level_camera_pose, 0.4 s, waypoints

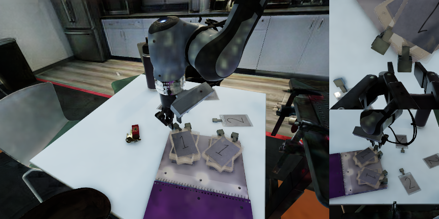R 9 403 438, 6 99 12, -78 12 -62, 36. Camera 467, -5 61 79, 100 7 0
R502601359506599512422512438036

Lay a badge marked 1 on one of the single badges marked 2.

R502601359506599512422512438000
